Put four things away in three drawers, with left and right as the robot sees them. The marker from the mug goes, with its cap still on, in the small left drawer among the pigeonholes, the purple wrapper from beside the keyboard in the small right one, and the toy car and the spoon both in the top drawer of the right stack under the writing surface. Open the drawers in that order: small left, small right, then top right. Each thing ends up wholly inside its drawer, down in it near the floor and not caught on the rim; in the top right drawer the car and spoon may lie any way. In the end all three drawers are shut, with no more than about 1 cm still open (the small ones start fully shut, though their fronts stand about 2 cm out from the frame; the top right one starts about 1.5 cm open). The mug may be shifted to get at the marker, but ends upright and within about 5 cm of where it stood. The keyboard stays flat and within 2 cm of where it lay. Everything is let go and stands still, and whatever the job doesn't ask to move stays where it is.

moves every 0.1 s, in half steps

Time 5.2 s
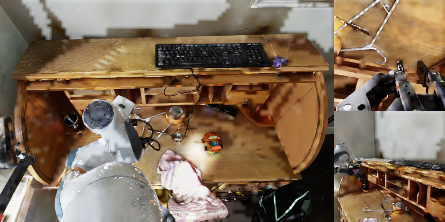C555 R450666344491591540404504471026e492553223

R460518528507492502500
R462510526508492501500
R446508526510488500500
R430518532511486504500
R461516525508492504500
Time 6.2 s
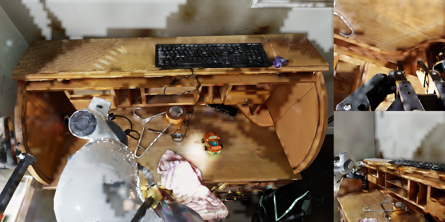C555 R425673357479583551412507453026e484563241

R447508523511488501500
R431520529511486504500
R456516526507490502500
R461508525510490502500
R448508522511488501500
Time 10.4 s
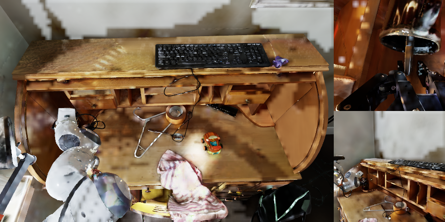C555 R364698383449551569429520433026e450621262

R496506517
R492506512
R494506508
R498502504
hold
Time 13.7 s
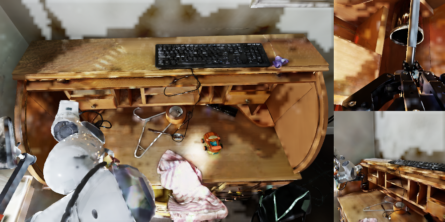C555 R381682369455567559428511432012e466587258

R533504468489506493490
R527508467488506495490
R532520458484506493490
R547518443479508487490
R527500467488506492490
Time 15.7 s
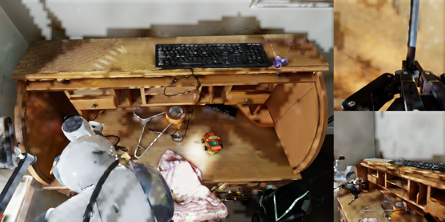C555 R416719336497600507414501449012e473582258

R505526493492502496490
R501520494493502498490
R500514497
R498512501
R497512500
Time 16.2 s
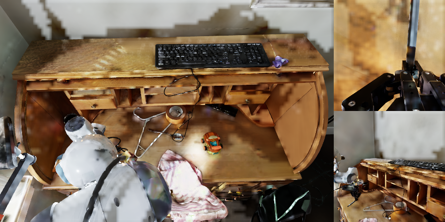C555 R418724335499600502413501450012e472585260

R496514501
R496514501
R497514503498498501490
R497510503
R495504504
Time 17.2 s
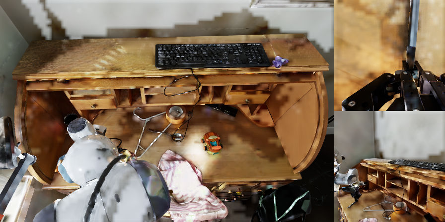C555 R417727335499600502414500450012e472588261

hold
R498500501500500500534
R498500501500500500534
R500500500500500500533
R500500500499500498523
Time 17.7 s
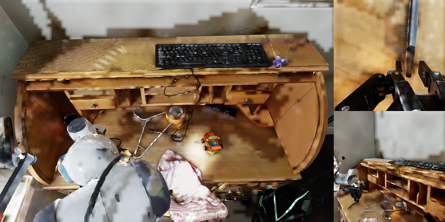C555 R417727335499600502414500450031e472588261

R500500500500500500514
R500500500500500500505
hold
hold
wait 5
R499456508503504500500
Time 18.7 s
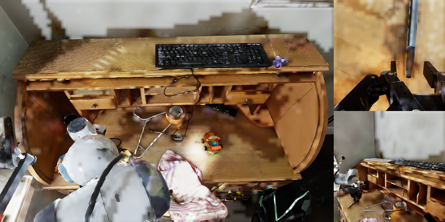C555 R417728335499600501414500450045e472588261

R497412515505506503500
R495408525512514511500
R493442526515520518500
R492472535518522522500
R491464533519522520500
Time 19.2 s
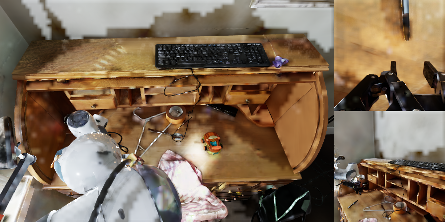C555 R415709344487598516407493464045e476578256

R488450533519522520500
R490456532519522520500
R492462535518522519500
R491460536518522519500
R488456533519522520500
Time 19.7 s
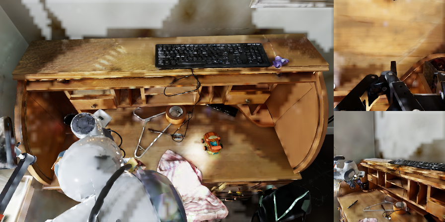C555 R412697354474589537404480482045e477575253

R490458532519522520500
R491460533519522520500
R490456535518522519500
R488456551520520517500
R487456566520518515500
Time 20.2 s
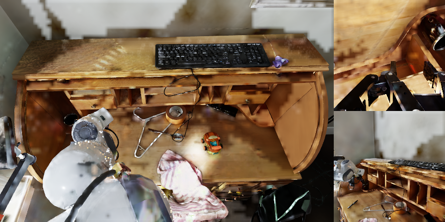C555 R410684365469575558407465495045e472575251

R486474568512510508500
R489490553505504503500
R495494541503502500500
R494494531
R491498523503500500500
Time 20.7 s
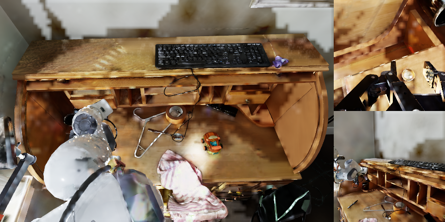C555 R408681377469571563407463497045e469580254

R495498522
R497502518
R497502515
R496502514
R497502515
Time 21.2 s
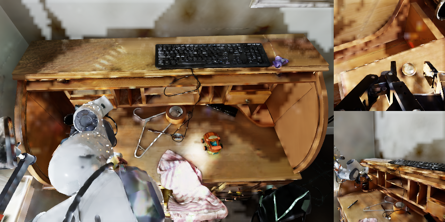C555 R409680381469570564407462497045e469582256

R496502514
R494504508
R494502502
R497502500
hold
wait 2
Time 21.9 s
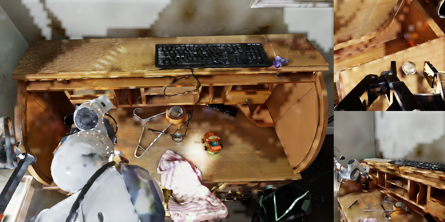C555 R408681383469570564407463496045e469583257

hold
hold
hold
R498500501498500501460
R500500500498500501460
R501500502500500500460
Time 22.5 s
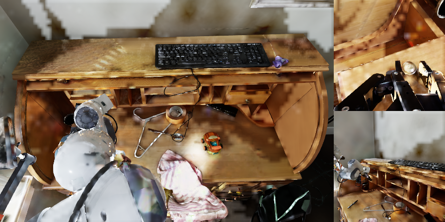C555 R408681383469571563408462497028e470583257

R500502500500500500468
R499500498500500500478
R497500500500500500478
R497500500500500500478
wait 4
R498500473
R502500446498500501490
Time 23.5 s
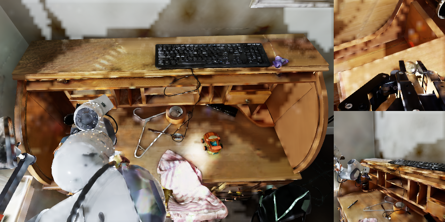C555 R408681381469571564407462497022e470582256

R503500425498500504490
R503500428
R501498442498500504490
R502498449
R501498457497500503490
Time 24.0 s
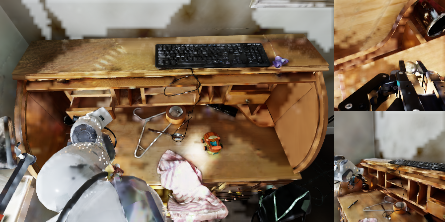C555 R409681365467571562408460497022e470575249

R500498474
R500498482
R500498482
R501498476500500503490
R501498479
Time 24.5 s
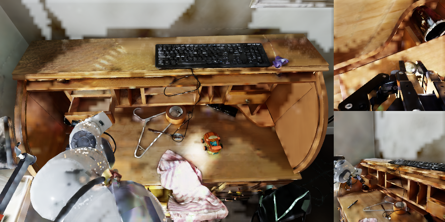C555 R409681360466571562409460497022e471572247

R499498483
R499498483
R500498482
R500498484
R498498491
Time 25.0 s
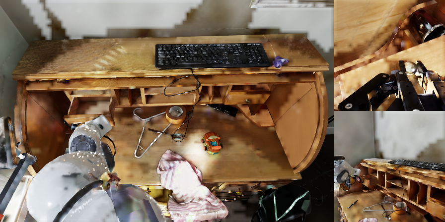C555 R409681357466571562409459497022e471571246

hold
hold
hold
R499498498500500503518
R499498498500500503518
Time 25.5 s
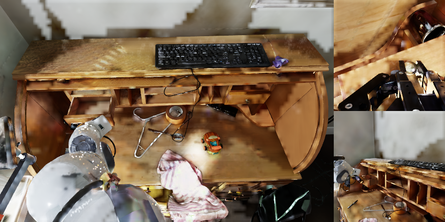C555 R409681357466571562409458497026e471571246

R499498498498500501518
R506502501499500498511
R510502502
R504500502
hold
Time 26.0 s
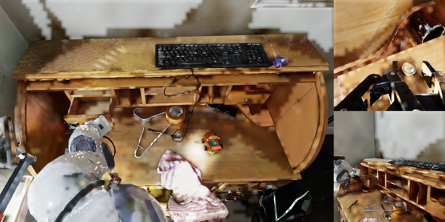C555 R409681357466571562409458497040e471570245

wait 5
R503510472499496498500
R507518442498494494500
R509518430498494494500
R512524449496486485500
R517536468492476478500
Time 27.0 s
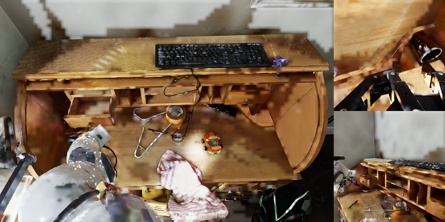C555 R410686344466576556406467489040e472568242

R525542477490474475500
R521538472490474475500
R516538466488474476500
R514538467489474478500
R522538474491474476500
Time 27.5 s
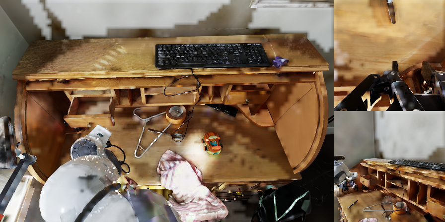C555 R416696337472586542406484469040e477567244

R518542472490474475500
R511546470488474476500
R515548474488476476500
R510532487494488487500
R502528499495496494500
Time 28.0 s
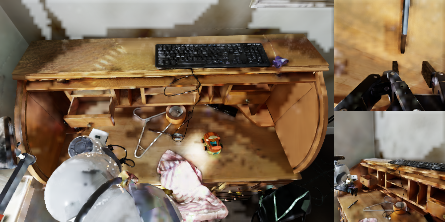C555 R420707330483594528413499451040e476569247

R500532503495498497500
R500538503493500495500
R498528504495500497500
R498520501
R500516503497500497500
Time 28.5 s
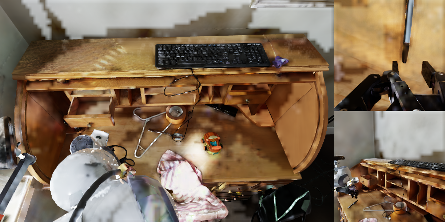C555 R420714331486596524413500451040e475573250

R500518500
R498516501497500497500
R498516501496500498500
R500516503
R498510501
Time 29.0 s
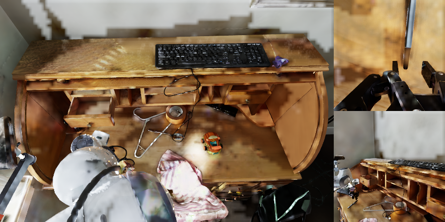C555 R420718331487597522413500450040e474576252

R500504500
hold
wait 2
R497514500499498498500
R496526501
R495530504
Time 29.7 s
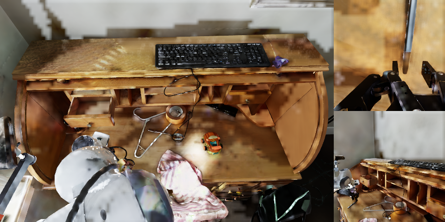C555 R419722331488597521414500449040e473578254

R498520507
R499512506
R498514504
R498516504
R498516504
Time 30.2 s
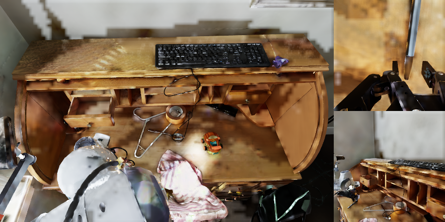C555 R419726332488597521414500449040e471581256

R497514505
R498510504
R500506503
hold
hold
hold
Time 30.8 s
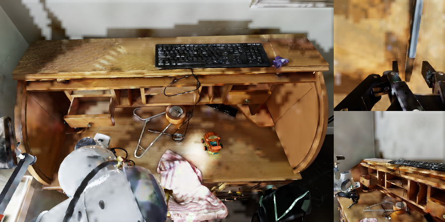C555 R419727332488597521414500450040e470582257

R500500500500500500460
R500500500500498500460
R500500500500498500463
R500500500500500500473
R500500500500500500482
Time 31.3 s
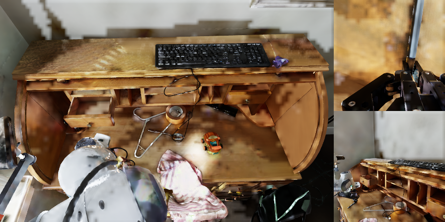C555 R419727332488597521414500449012e470582257

R498500501500500500489
R500500500500500500489
R500500500500500500489
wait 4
R500460503503498500490
R499418506504496499490
R503384503513486500490
R504384499520478499490
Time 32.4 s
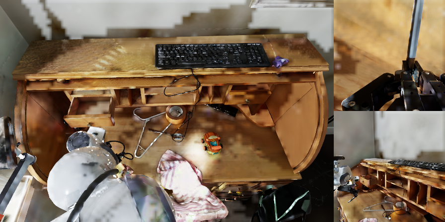C555 R418709334486595527418504443012e474572249

R503392500526474500490
R503392503527474498490
R502386506526474497490
R504388505526474497490
R500394510527474498490
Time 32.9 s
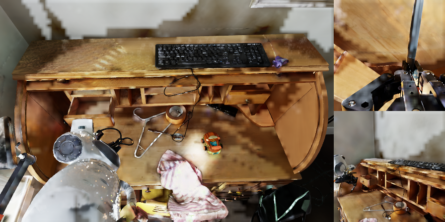C555 R417680336478586545435522427012e481560234

R496400517527474498490
R486418530524472498490
R477428545524472498490
R469448554522474498490
R467464554519478497490
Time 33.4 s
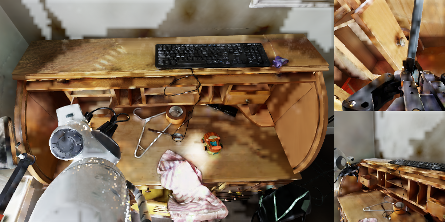C555 R412660346467575557455540420012e486557231

R471474547514482499490
R473472549514482499490
R470468551516478497490
R468472550514480499490
R471478553514482501490
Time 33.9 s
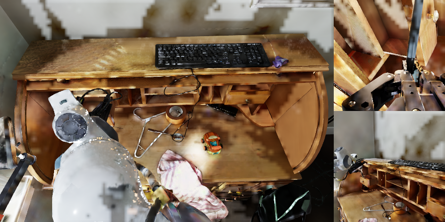C555 R404653359457568560471552420012e487562241

R471478555517482502490
R471478555517484504490
R486510548507500518490
R500536541499512530490
R508552535496518532490
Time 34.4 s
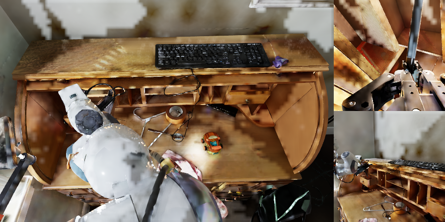C555 R401655371448556564463552423012e487572253

R508546532494520531490
R510540531490524526490
R507540528489522522490
R504526520495514512490
R501518520490514503490
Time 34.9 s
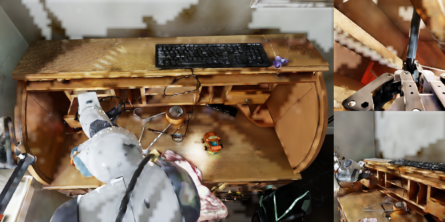C555 R404666377449552569441538428012e482580259

R504516520485518497490
R498514520482518494490
R495506509492510496490
R503508510493508498490
R507512512493508498490
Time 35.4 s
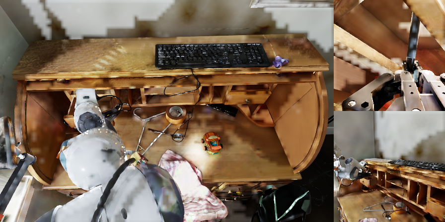C555 R404669381458561568435532431012e476580257

R500512513489510496490
R495508512490510498490
R499508511490510498490
R502510512493508498490
R501504507496504498490
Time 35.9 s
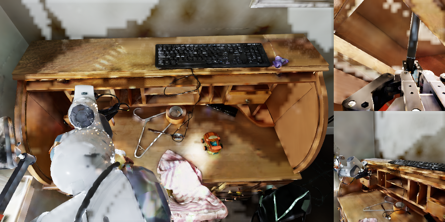C555 R404671383464567566430528434012e472581256

R498500504
hold
hold
hold
hold
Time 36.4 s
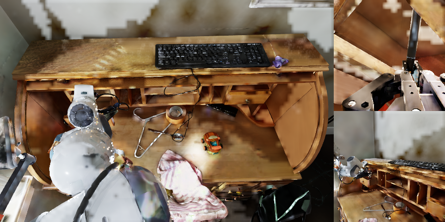C555 R404671383465567566430528434012e471581256

R500500500500500500514
R500500500500500500511
R500500500500500500511
hold
hold
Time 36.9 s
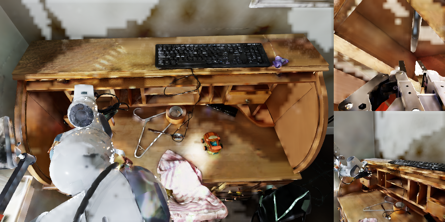C555 R404671383465567565430528434022e472580255

hold
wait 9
R513470463502504509500
R525440427507508518500
R534442409506506516500
R531466422500504510500
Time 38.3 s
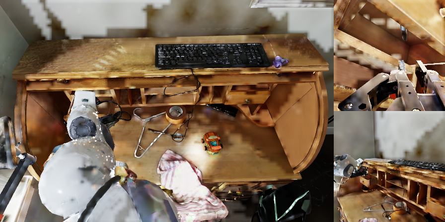C555 R408662370461561569425522438022e476570247

R528478443498504507500
R521482459499502506500
R523498452494502502500
R529514447490502500500
R536516434489502499500
